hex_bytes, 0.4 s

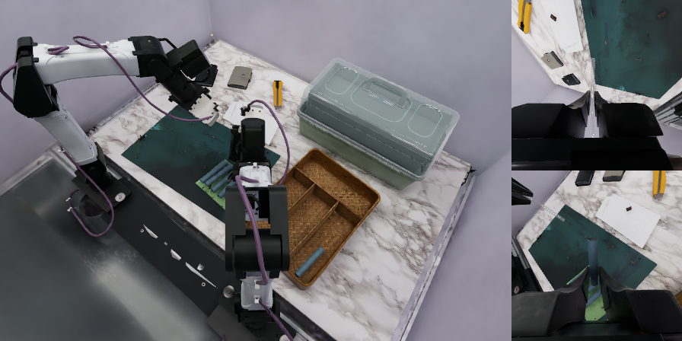R -60 718 526, -28 47 84, 95 29 15, 17. L -188 651 637, 26 93 27, -60 38 -70, 6. Camera 831, 0 85 52, 100 0 0

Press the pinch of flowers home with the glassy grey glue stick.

6D880272856E6469ABE1C6DB9579077EB96F4B7FFF
